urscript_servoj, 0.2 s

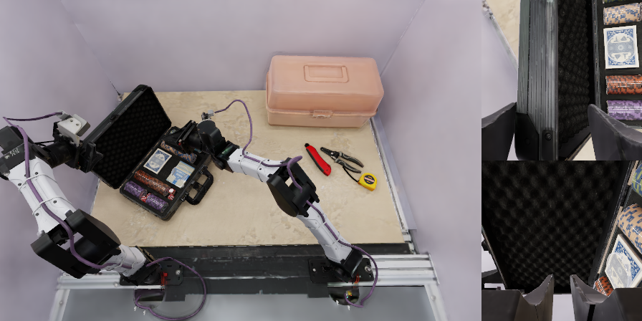R joints 48 142 113 19 -12 84, 417 263 158, 49 85 -19, -6 -19 -98, 18. L joints 44 88 86 -57 49 66, 334 473 242, 76 -31 -57, -51 -83 -22, 72. Camera -83 7 925, 47 0 -88, -1 -100 -1
servoj([0.8408, 2.4866, 1.9699, 0.3297, -0.2041, 1.4719]) # right
rq_move(203) # right
servoj([0.7627, 1.5349, 1.5045, -0.9879, 0.8472, 1.1596]) # left
rq_move(50) # left

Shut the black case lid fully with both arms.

servoj([0.8436, 2.4814, 1.9827, 0.4091, -0.1978, 1.5406]) # right
rq_move(204) # right
servoj([0.7661, 1.5306, 1.5321, -1.0553, 0.8767, 1.1590]) # left
rq_move(53) # left
